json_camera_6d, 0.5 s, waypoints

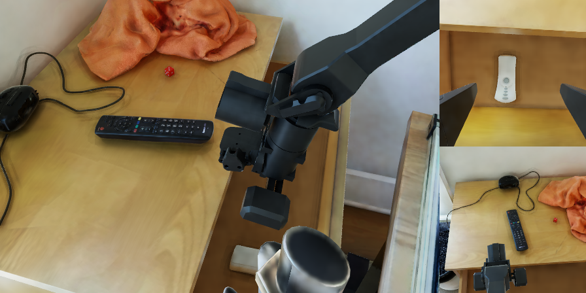R 66 77 622, -20 63 75, 24 -72 66, 86. Camera 503, 0 -69 -73
{"arm": {"position": [0.066, 0.077, 0.622], "rotation": [-0.952, -0.307, 0.008, 0.237, -0.716, 0.657], "gripper": 0.086}}

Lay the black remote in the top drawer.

{"arm": {"position": [-0.030, -0.054, 0.604], "rotation": [-0.984, -0.172, -0.044, 0.098, -0.731, 0.675], "gripper": 0.086}}
